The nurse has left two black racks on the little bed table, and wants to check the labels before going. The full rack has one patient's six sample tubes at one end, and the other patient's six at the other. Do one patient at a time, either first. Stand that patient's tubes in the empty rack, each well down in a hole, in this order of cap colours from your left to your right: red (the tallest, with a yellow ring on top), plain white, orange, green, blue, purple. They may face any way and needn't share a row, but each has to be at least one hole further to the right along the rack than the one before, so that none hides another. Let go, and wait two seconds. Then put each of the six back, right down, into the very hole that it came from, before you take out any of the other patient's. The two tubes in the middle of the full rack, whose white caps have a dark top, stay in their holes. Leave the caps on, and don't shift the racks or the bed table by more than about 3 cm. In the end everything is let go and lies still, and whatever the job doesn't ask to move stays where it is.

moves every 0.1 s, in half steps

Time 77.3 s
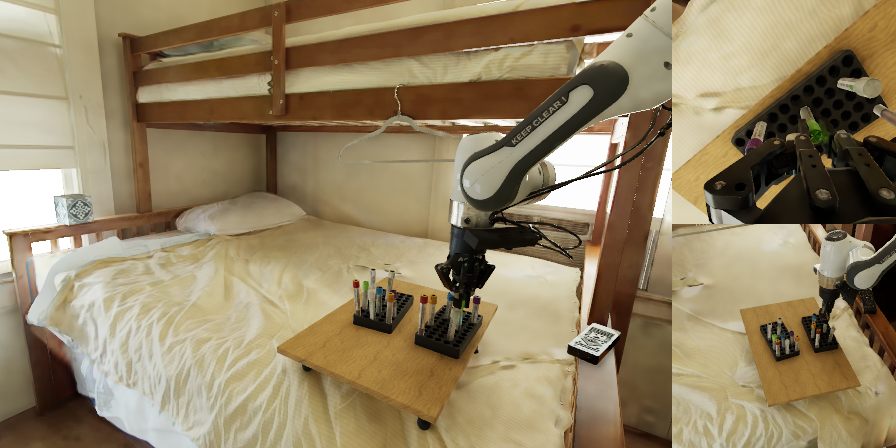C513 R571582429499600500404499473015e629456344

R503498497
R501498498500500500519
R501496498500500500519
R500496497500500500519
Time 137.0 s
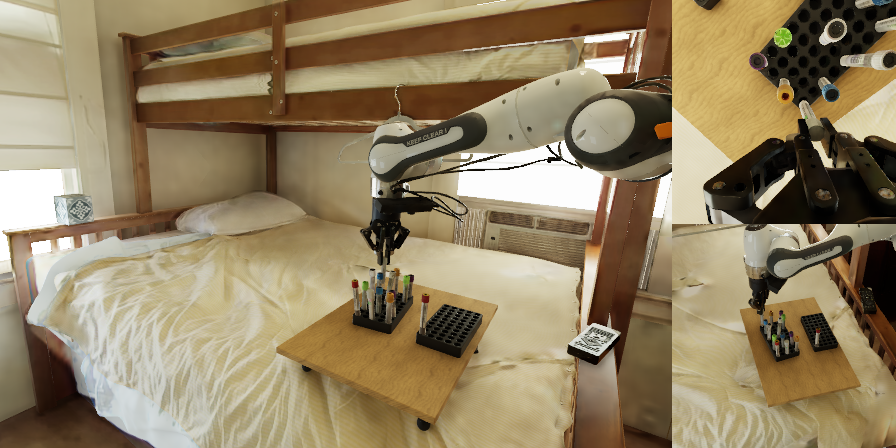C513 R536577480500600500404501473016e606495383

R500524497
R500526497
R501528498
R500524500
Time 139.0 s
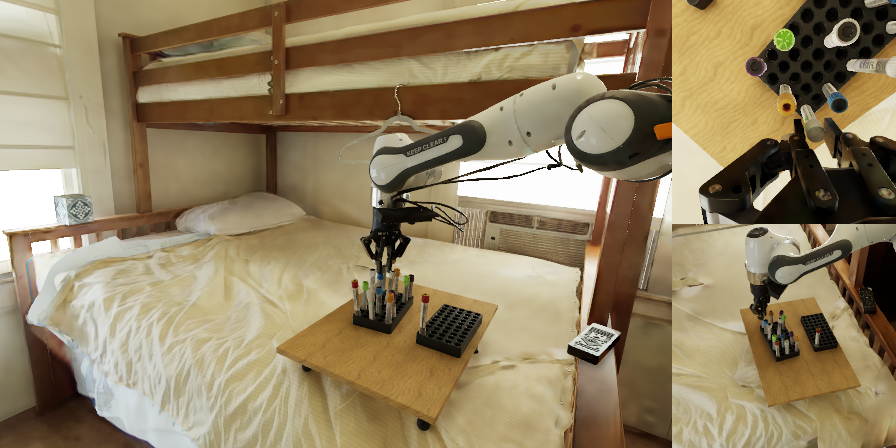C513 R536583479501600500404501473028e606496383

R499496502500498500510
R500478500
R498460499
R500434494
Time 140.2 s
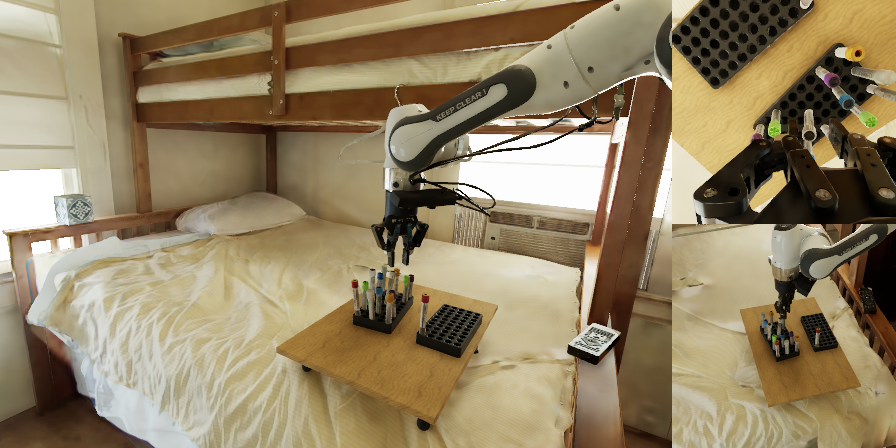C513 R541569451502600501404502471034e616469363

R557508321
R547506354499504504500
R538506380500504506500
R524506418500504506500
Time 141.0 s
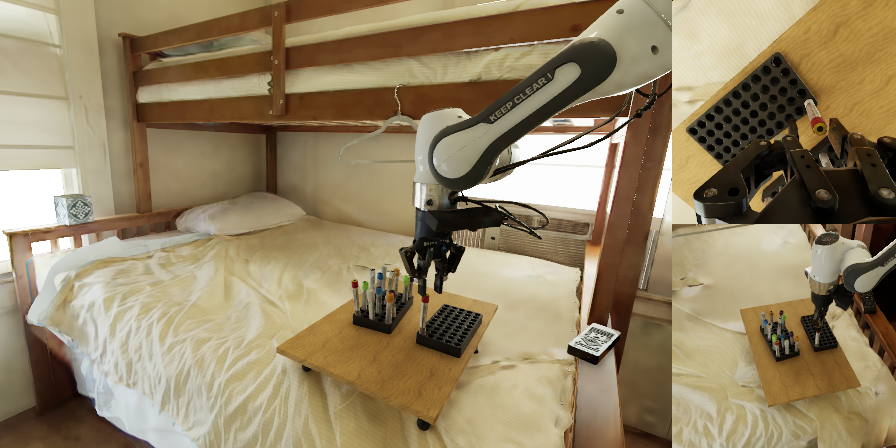C513 R552573424503600501404503472034e625457344

R482490500498502506500
R482490503498502506500
R482490503498502506500
R483490504
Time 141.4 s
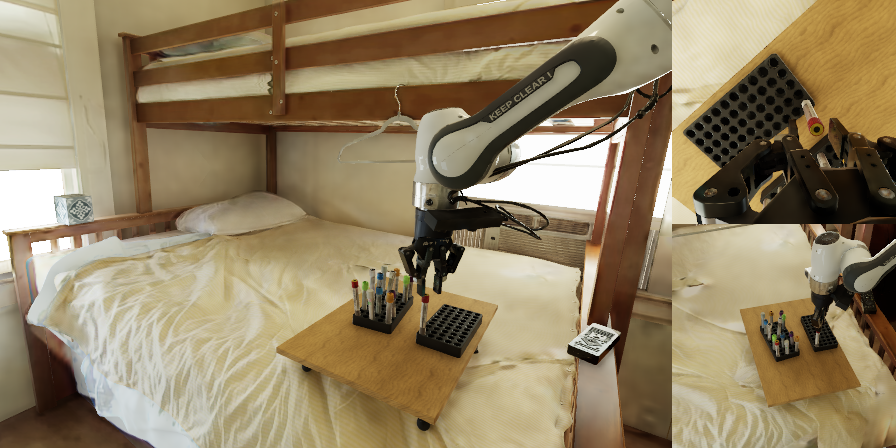C513 R551573424501600500404501473034e625457344

R486490504
R490494505
R495496503
hold
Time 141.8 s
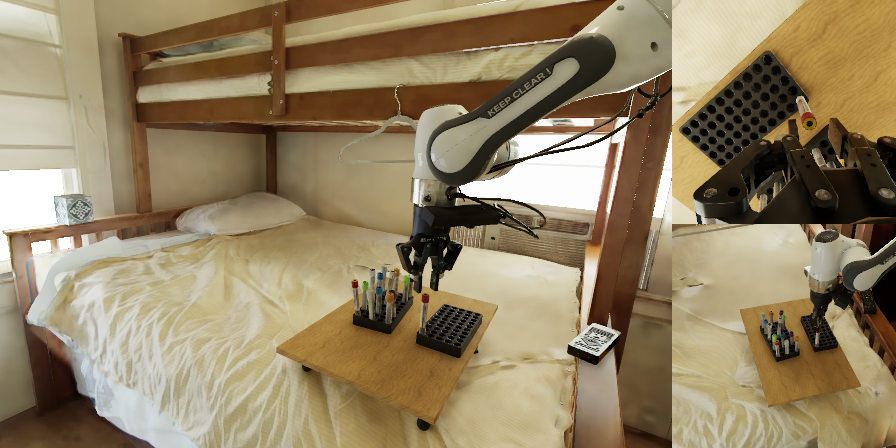C513 R549571424500600500404500473034e625457344

hold
hold
hold
hold
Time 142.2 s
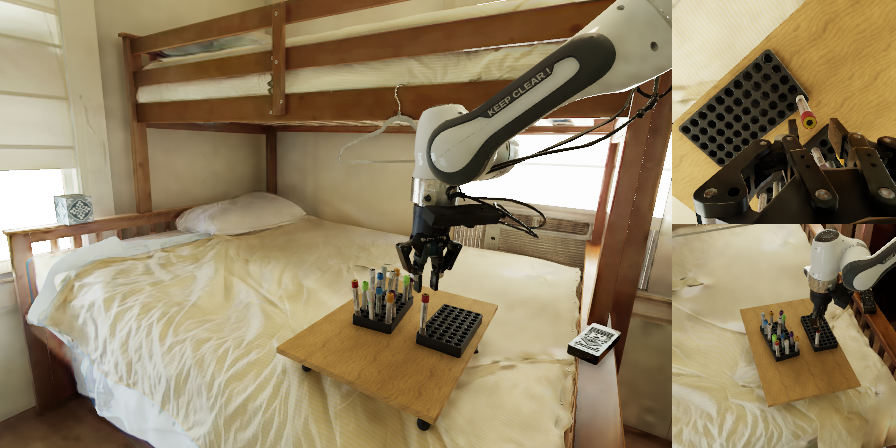C513 R549571424500600500404500473034e625457344

hold
hold
hold
hold
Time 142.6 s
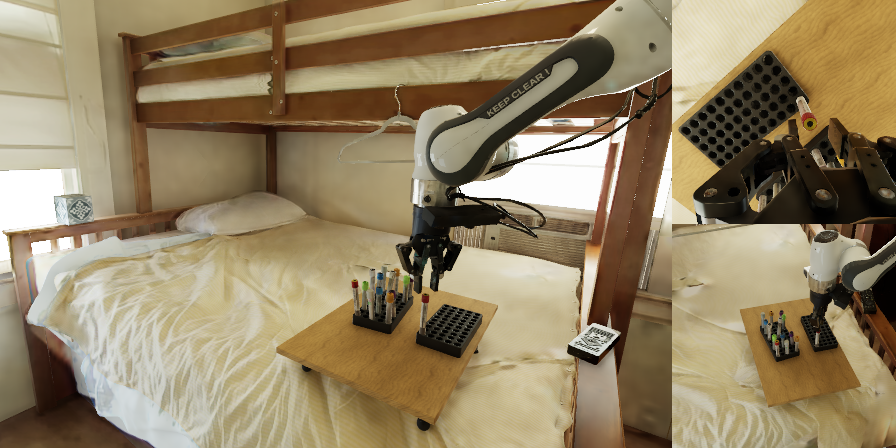C513 R550572424500600500404500472034e625457344

hold
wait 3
R500514500
R500528500
R501536498
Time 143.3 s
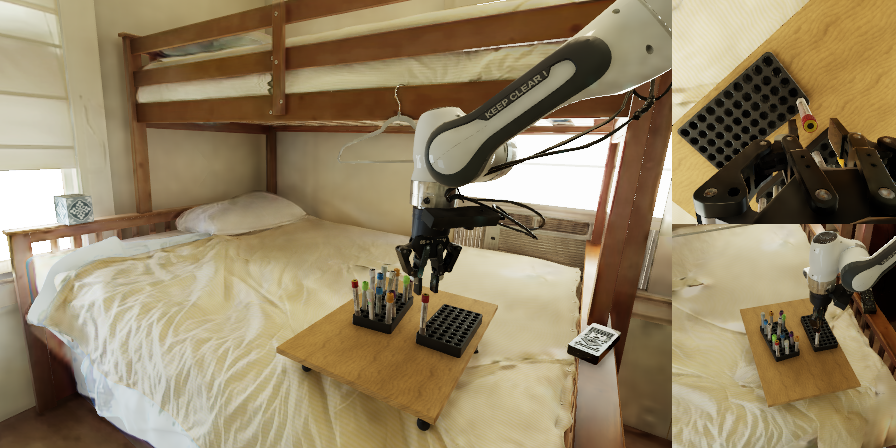C513 R550573424501600498404500472034e624458345

R503540500
R502530501
R503518503506500502500
R503510503506500502500
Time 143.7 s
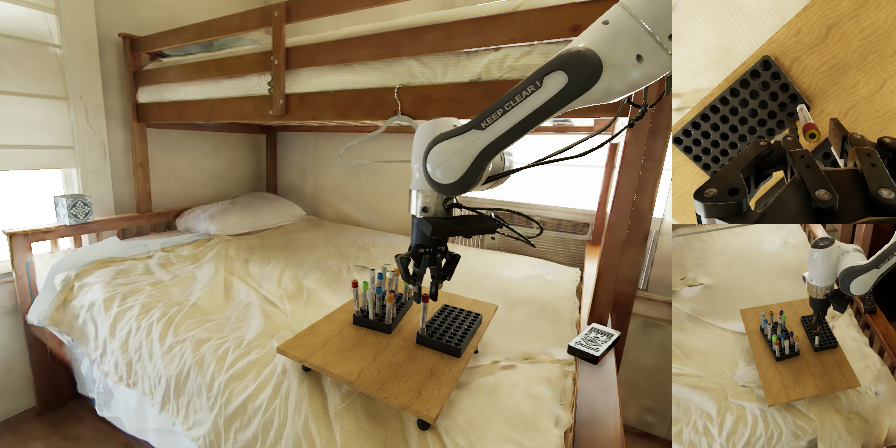C513 R549577423501600497404500472034e623458347

R503504503507500501500
R503504503507500501500
R503504503507500501500
R506504502507500501500
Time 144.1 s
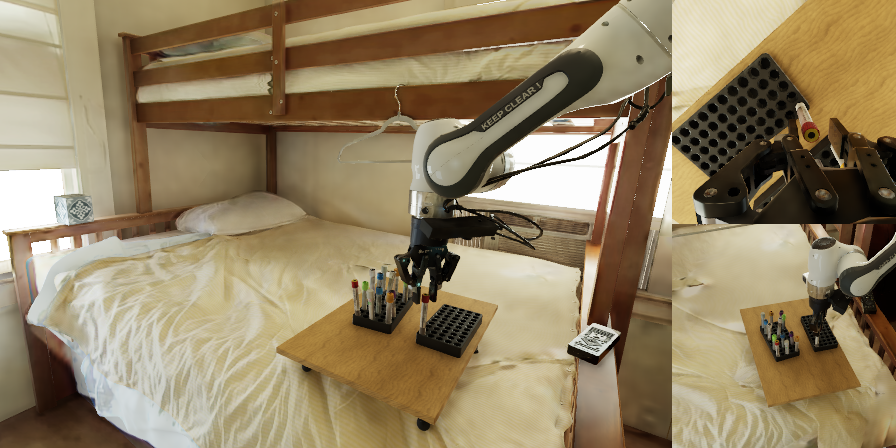C513 R549578424500600498404499472034e623458347

R507500501
R507498501
R506494500
R503494500
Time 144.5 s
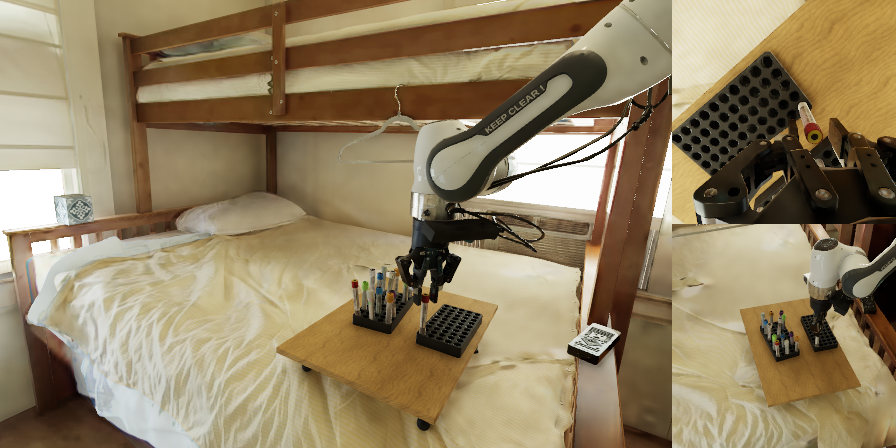C513 R550578424500600500404500472034e624458347

R503496500
hold
hold
hold
hold
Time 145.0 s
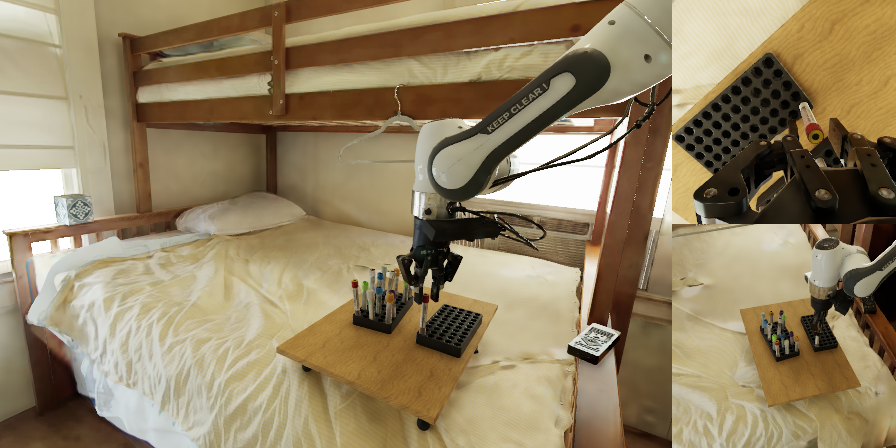C513 R550577424500600500404500472034e624458346

R499500502500500500466
R499500502500500500466
R498500499500500500469
R500500497500500500478
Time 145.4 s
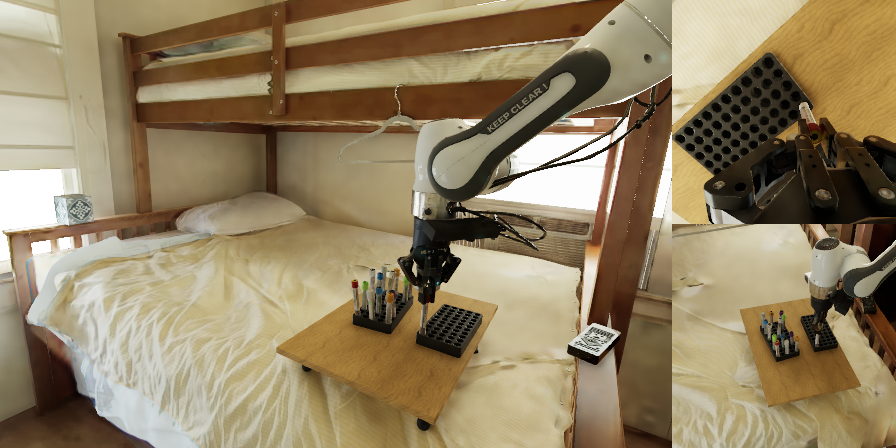C513 R550577424500600500404500473015e624458346

R500486494500500500485
R502472491500500500485
R501430493500500500485
R504392493
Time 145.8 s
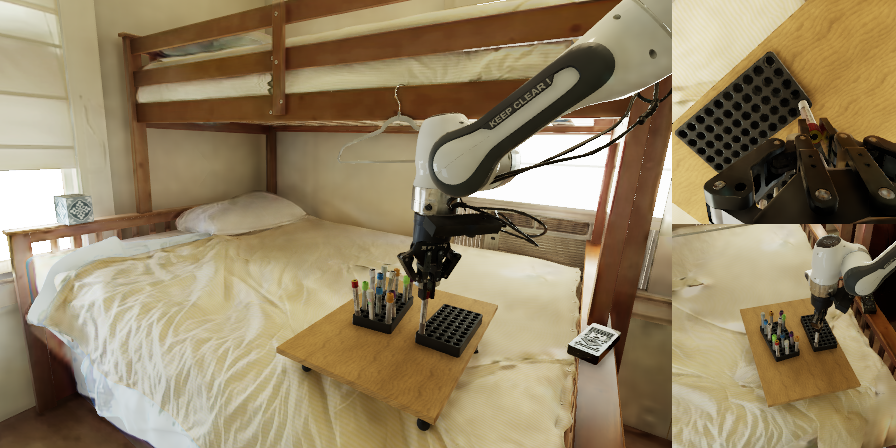C513 R550574424500600502404501472015e625457344

R501354496
R497332497
R490338512493500502490
R485356527490498502490
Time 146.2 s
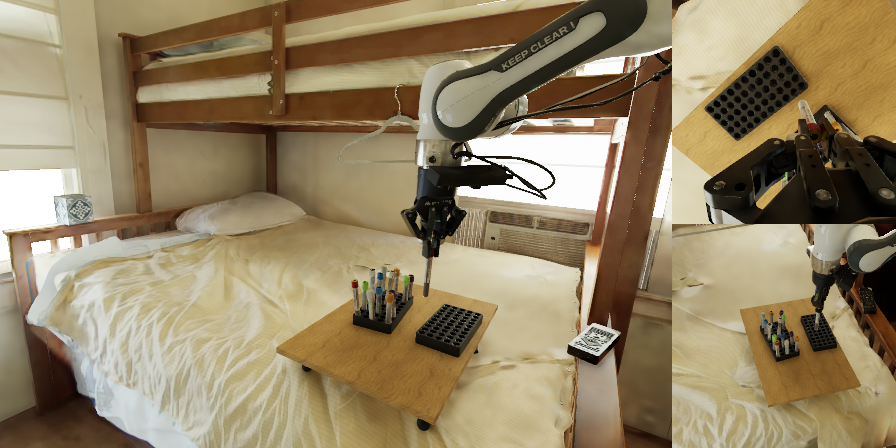C513 R551551426501600504403502474015e628455338

R473398572490496502490
R464434614490496502490
R455472650489496501490
R451500673487496500490
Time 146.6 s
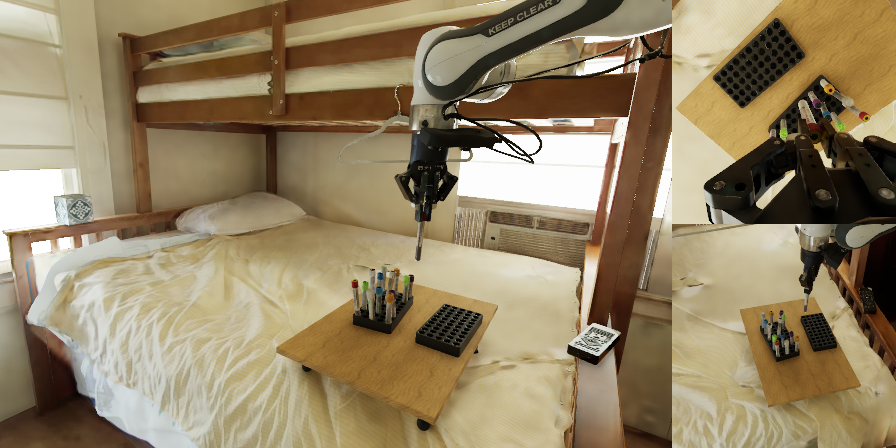C513 R548537439500600505403501475015e625458345

R450530677488494498490
R450550675490494499490
R456582636490494499490
R464608598490494499490
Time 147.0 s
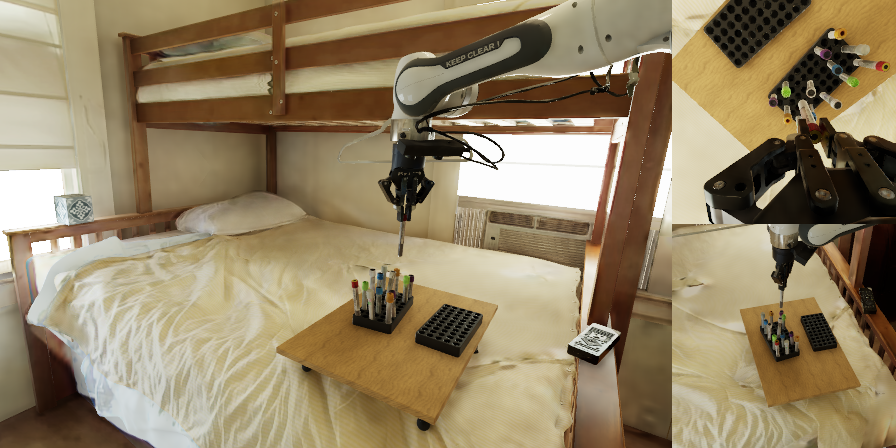C513 R543543460500600504403501475015e617468363

R475624555492494501490
R483628530494494500490
R487612518496494502490
R494596510
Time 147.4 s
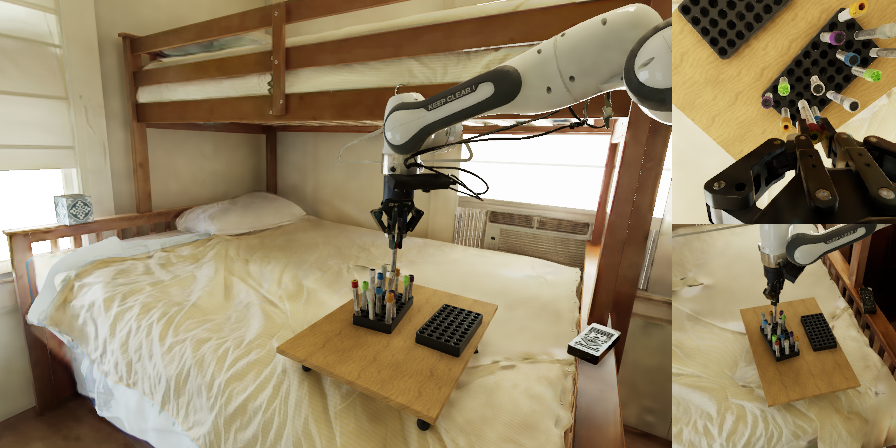C513 R540563466501600500403501474015e613477372

R498570506
R500548503
R500528503
R500514503
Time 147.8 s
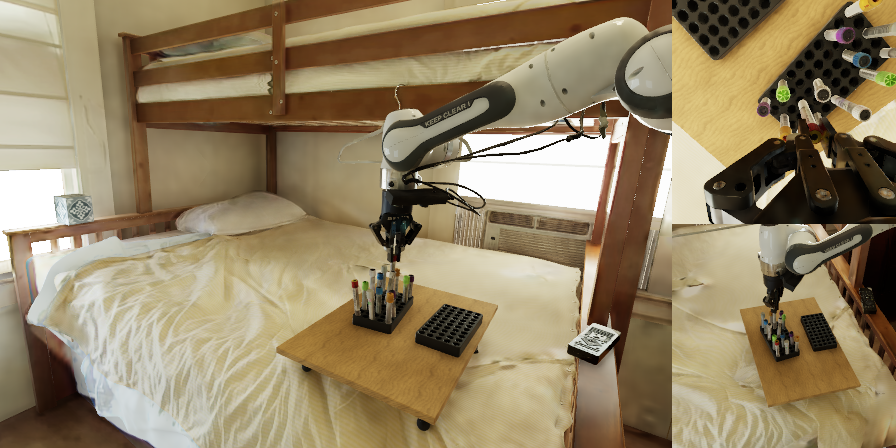C513 R540570466500600500403500474015e612479373

R500510503
R500508503
R500508503
R502508501
R502508501
R500508503
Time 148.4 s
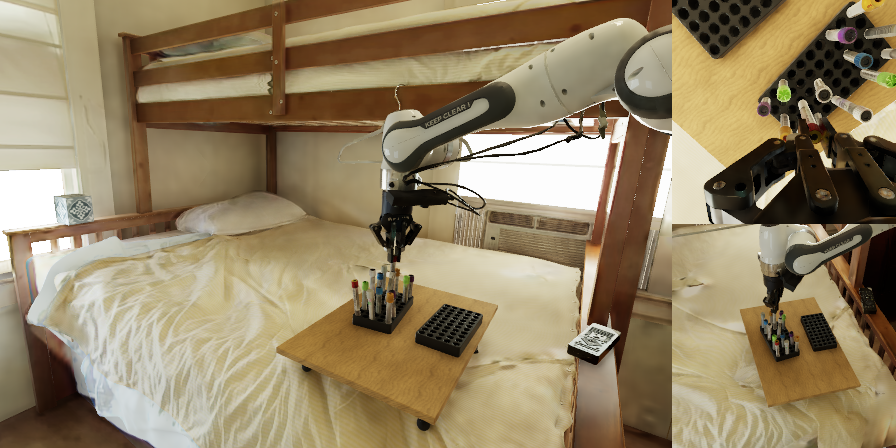C513 R540570466500600500404500473015e612479374

R500506503
hold
hold
hold
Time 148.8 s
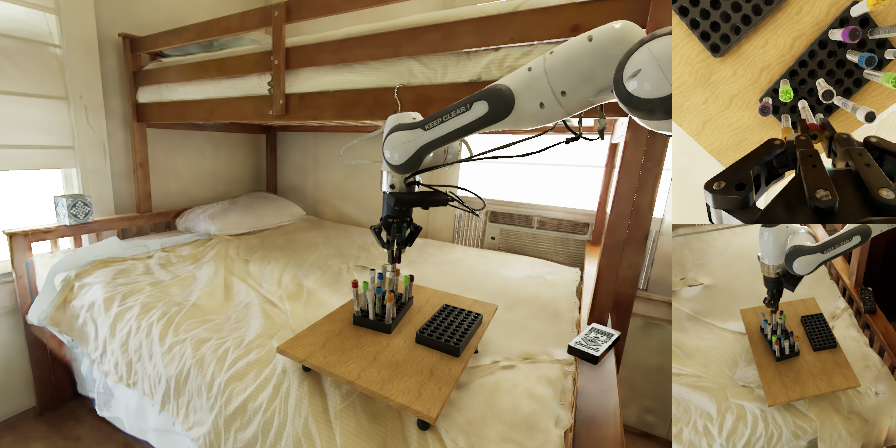C513 R540571467500600500404500472015e612479374

hold
R496498499
R496498499
R496498499
R496498499
R496498499
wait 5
R500502497
R500504494
R500508497
R500512497
R501518498
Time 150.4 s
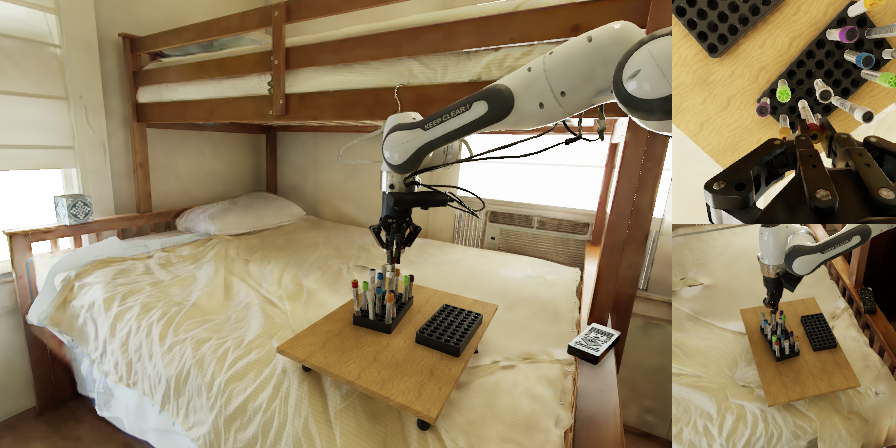C513 R540572467500600499404500472015e612479374

R500524500
R500528500
R501530498
R501526498
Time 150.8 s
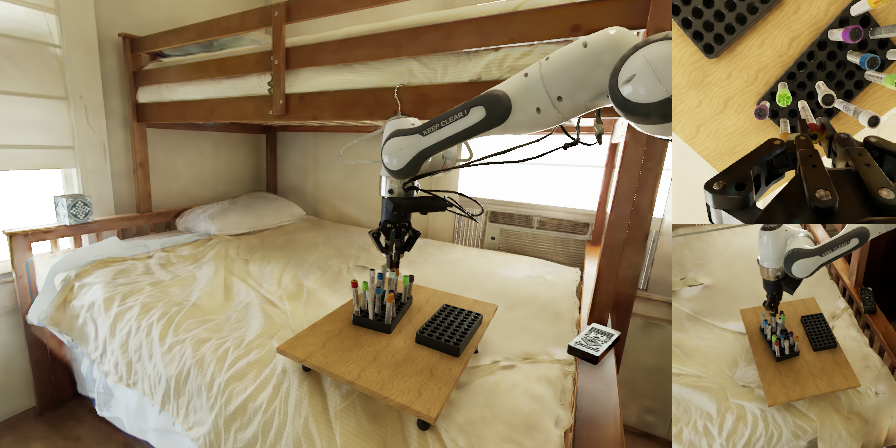C513 R540575467500600499404499472015e612481375

R503520497
R505512497
R505506497
R505504497
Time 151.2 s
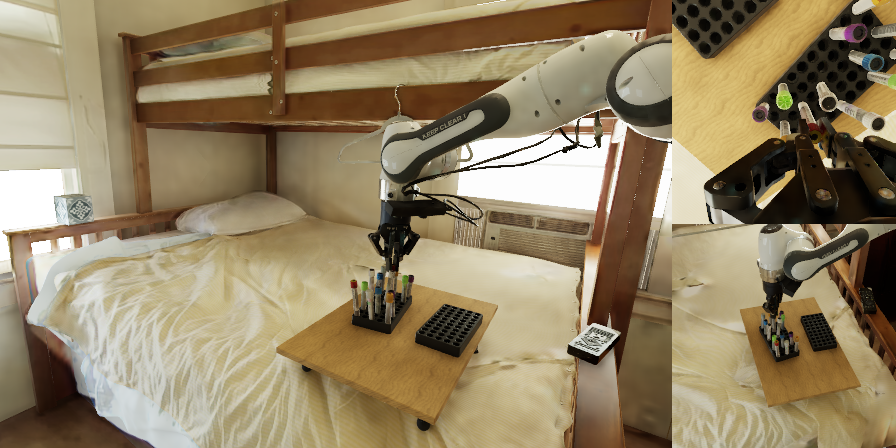C513 R539576467500600499404499472015e612481375

R505504497
R505504497
R505504497
R507500498
R507498498
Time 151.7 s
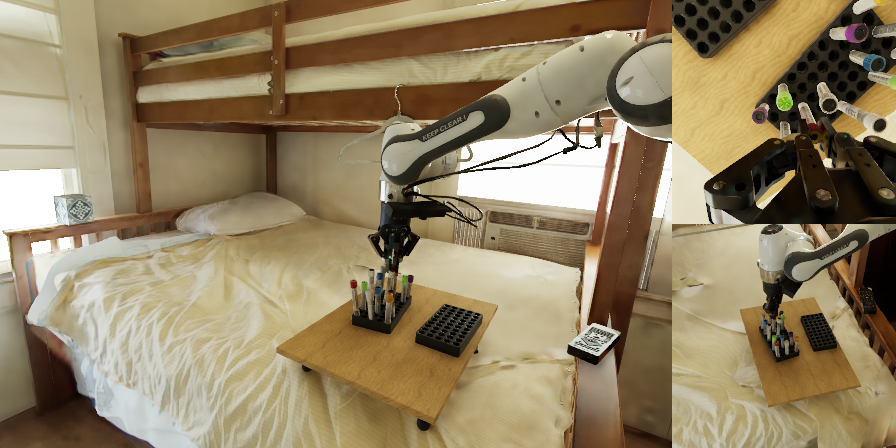C513 R539577466499600499404499472015e612481375

R507498498
R507498498
R507498498
R507498498
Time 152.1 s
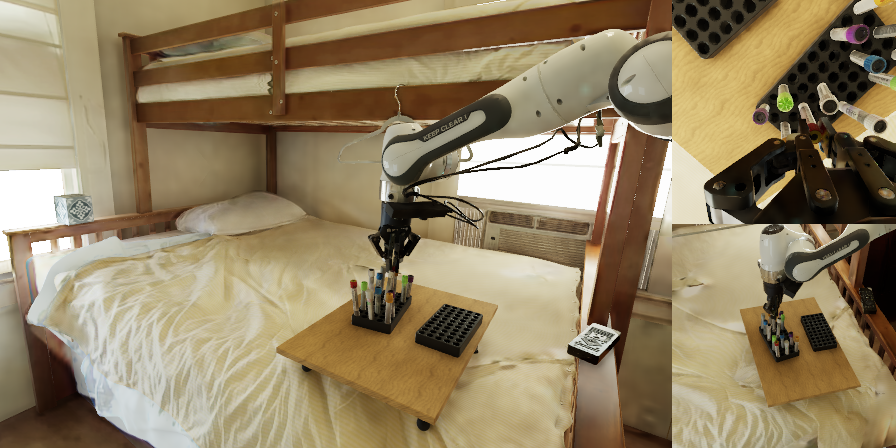C513 R539577466499600499404499472015e612480375

R506498500
R504498501
hold
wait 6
R500500500501500498519
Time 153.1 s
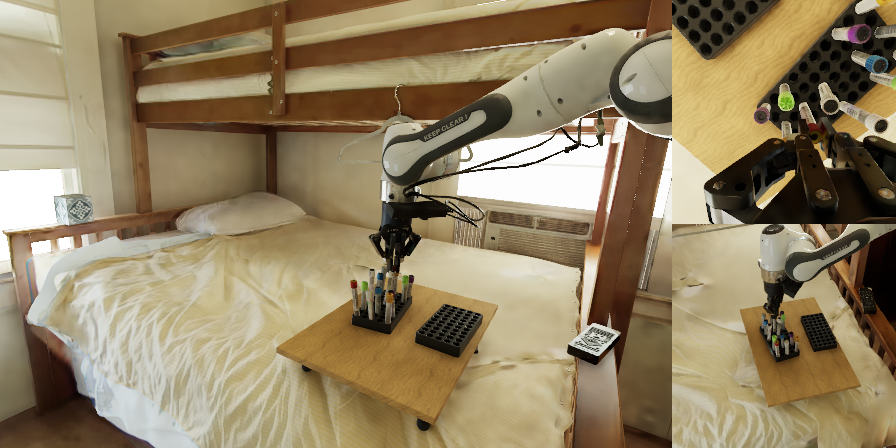C513 R540577466500600500404500472015e612480375

R500498500501500498519
R500498500500500500519
R498498496500500500510
R498480496
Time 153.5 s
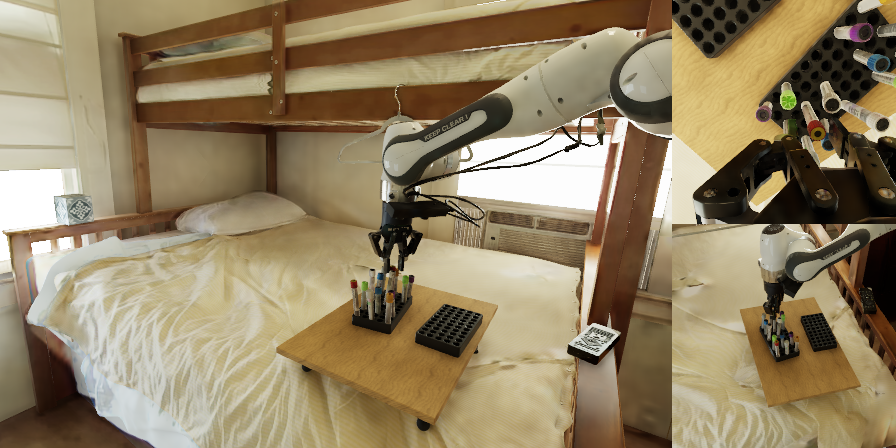C513 R540577467500600500404500472034e612480374

R500462494
R495436490
R492418488
R457438458
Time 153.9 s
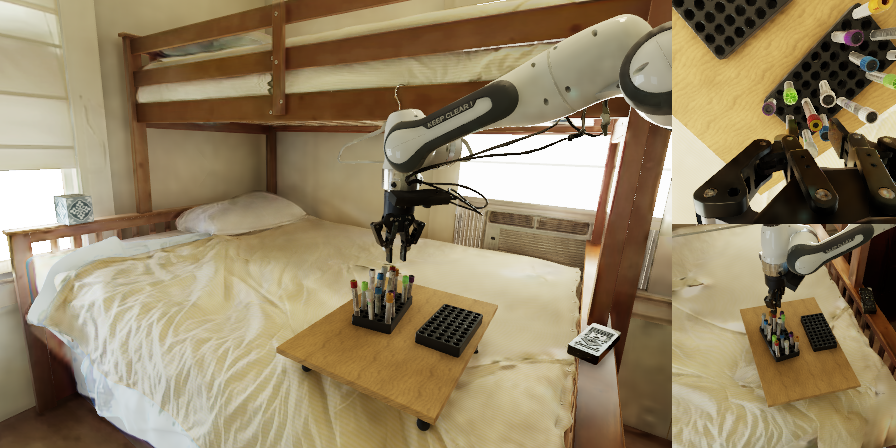C513 R541568466501600501404501472034e612477372

R424466428
R394504403
R383532388
R396540400
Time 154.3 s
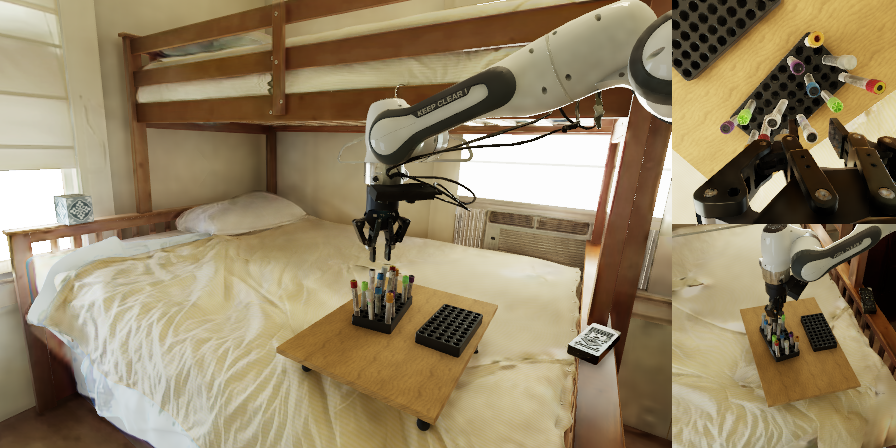C513 R528567452502600500404502472034e609475368

R414540419
R439530451
R456524471
R471516491
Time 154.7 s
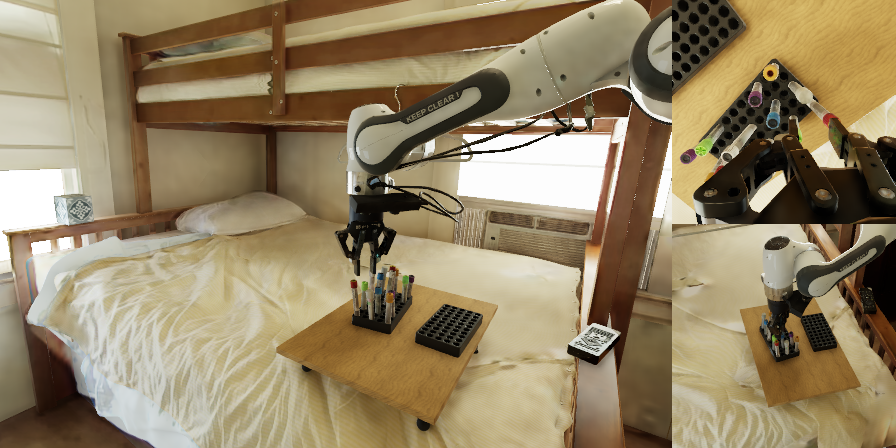C513 R520570443502600500404502472034e606475366

R479510500
R481508504
R481508504
R481508504
R482508503
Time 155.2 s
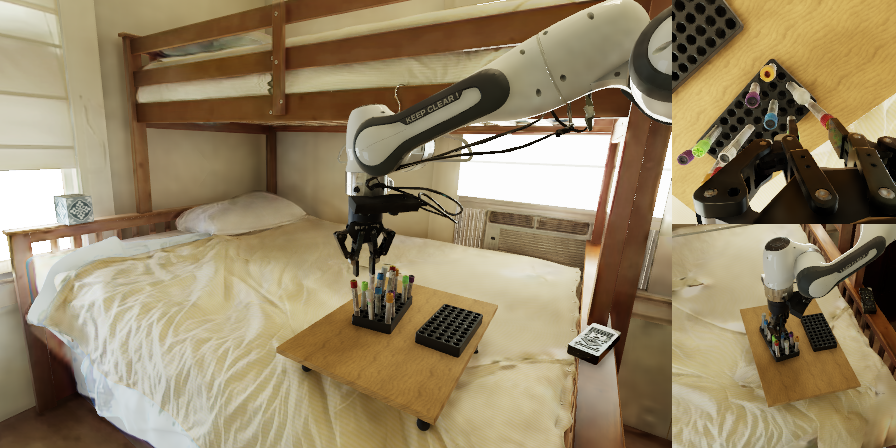C513 R519570443502600500404502472034e606475366

R483508501
R489508501
R493506502
R497502503
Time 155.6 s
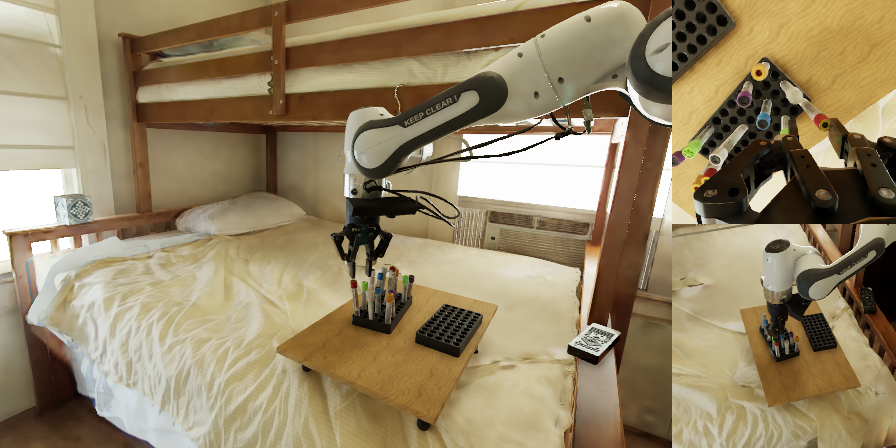C513 R517572442500600500404501472034e606476366

hold
hold
hold
hold
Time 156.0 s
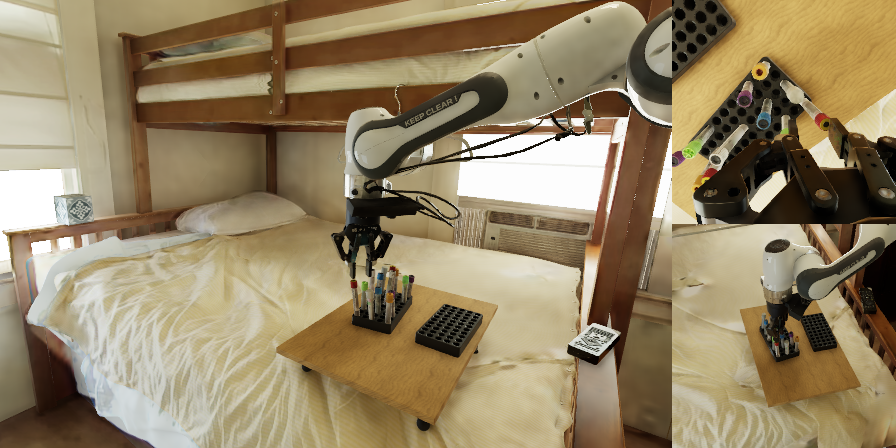C513 R518572443500600500404500472034e606476366

hold
hold
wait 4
R497502497501500496508
R494504495504500493508
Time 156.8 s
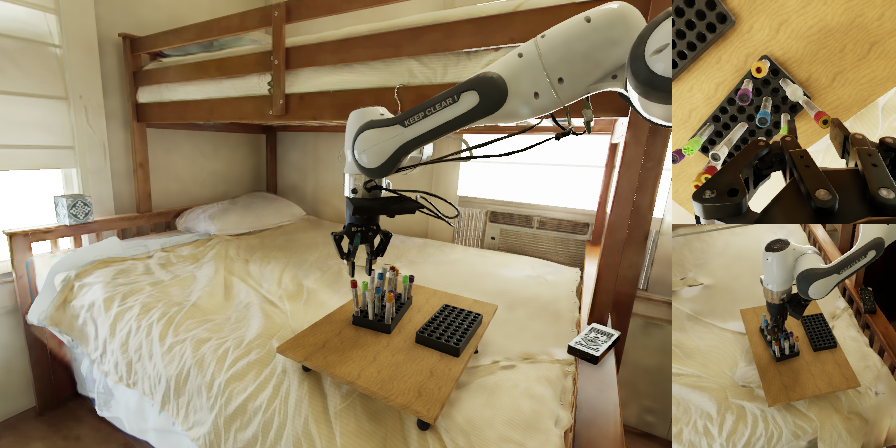C513 R517571443500600501404501472039e606476366

R489506491503500490506
R486506488503502487500
R490516494503502490500
R494526500502502491500
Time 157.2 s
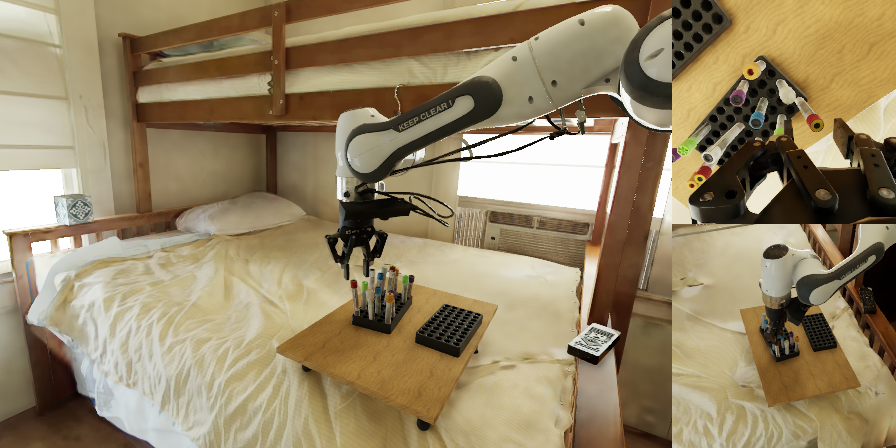C513 R515572442504600503404505472042e604477366

R503532503
R509532502
R506520502
R503510503
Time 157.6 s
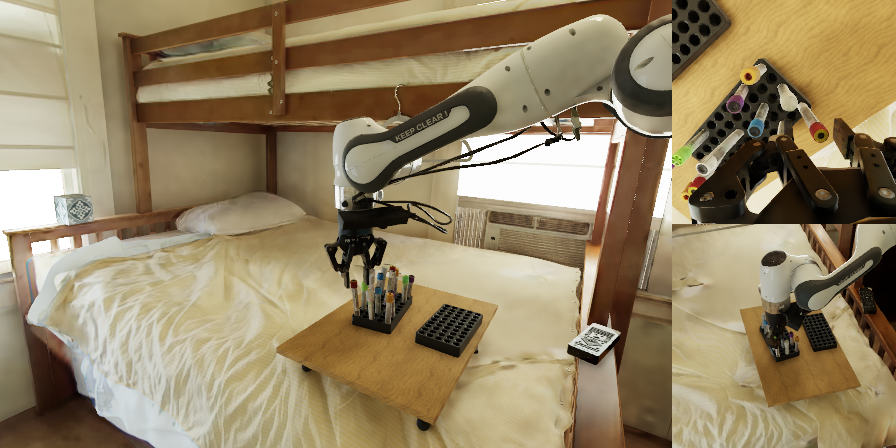C513 R516577442506600502404507472042e602479367

hold
hold
hold
R500500503503500500460
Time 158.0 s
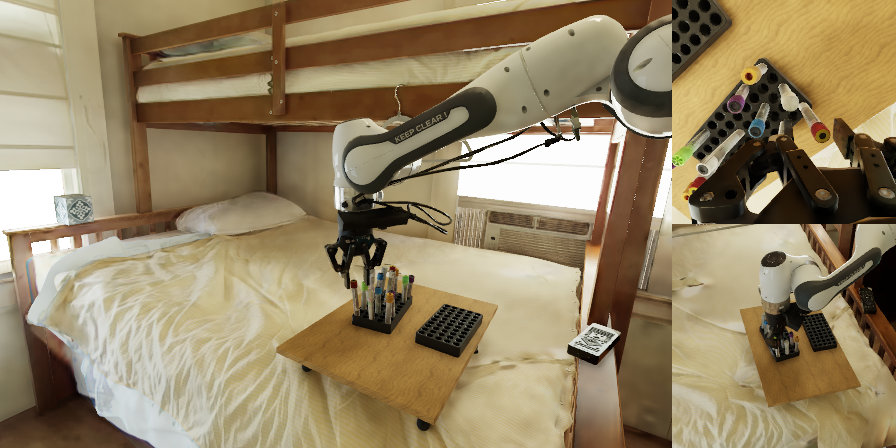C513 R516577442507600503404507473042e602480367

R500498500502500501460
R500498500502500501461
R501498498500500500470
R504498495500500500479
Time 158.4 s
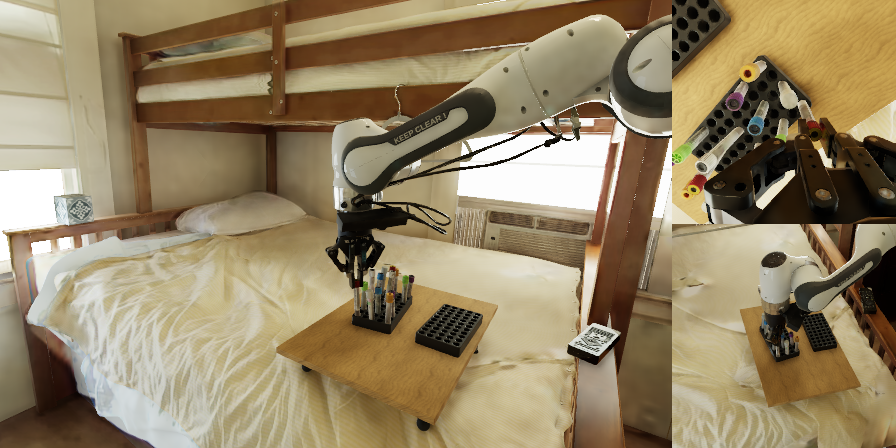C513 R515577442507600504404507473015e602479367

R505498494500500500485
R506484492499500502485
R507470488499500502485
R506424490
R506384490
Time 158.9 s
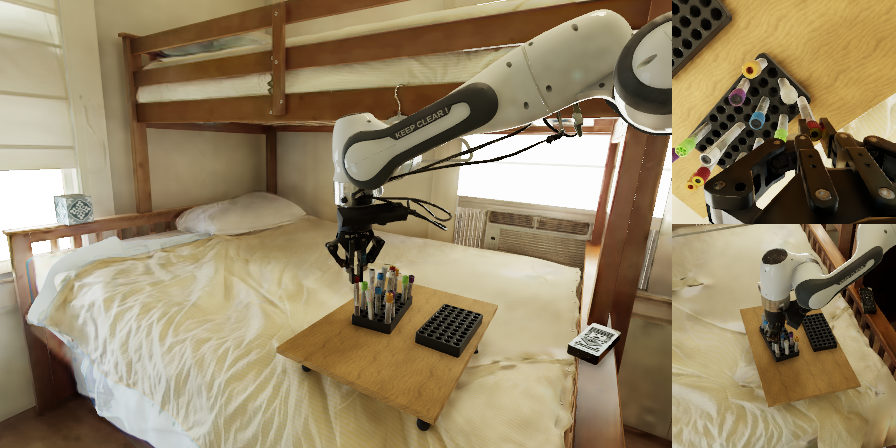C513 R515575443506600505404507473015e602479366

R509346489
R506324490493500502490
R530344473492498504490
R553374459489496507490
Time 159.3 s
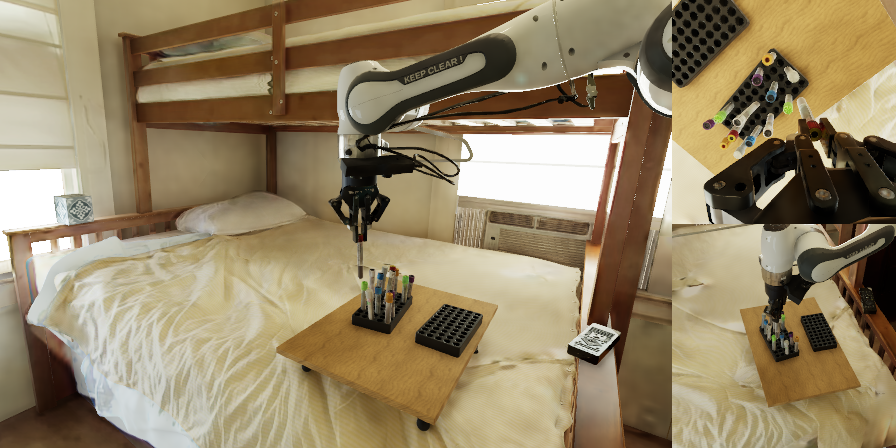C513 R517549443505600506403506475015e606472361

R594444435488496505490
R631500417488494505490
R651556405488494505490
R656588399492494506490
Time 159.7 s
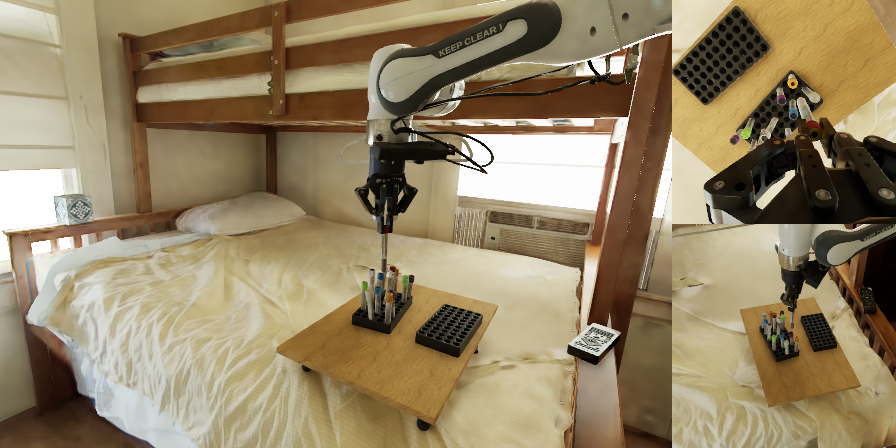C513 R532546436502600502403502474015e616463353

R638608405496496505490
R619618412
R584608432
R555596450
